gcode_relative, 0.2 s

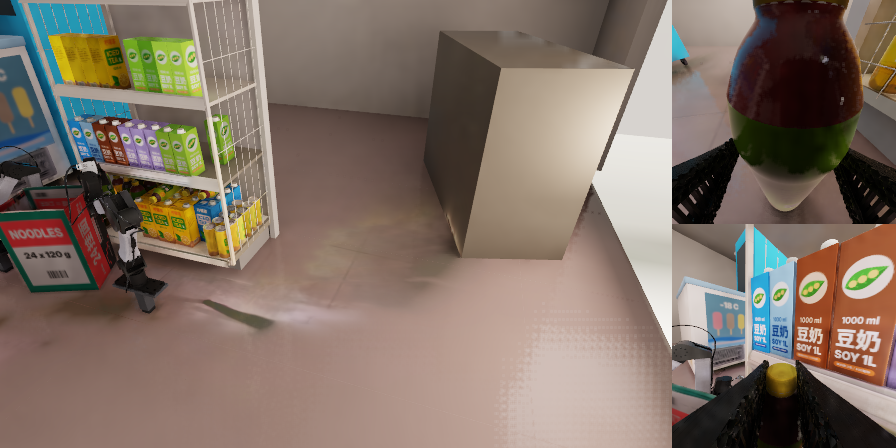R 216 -116 398, 74 60 31, 62 -78 2, 30. L 463 303 15, 94 -24 -25, -25 -97 0, 94. Camera -907 -1571 1074, 80 27 -53, 32 -95 0

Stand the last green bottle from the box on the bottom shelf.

T1 G91 G1 X8.0 Y2.5 Z-29.1 A-1.0 B1.4 C-2.6 S24.7
T2 G91 G1 X-0.4 Y-0.1 Z-0.6 A0.0 B0.0 C0.0 S94.0
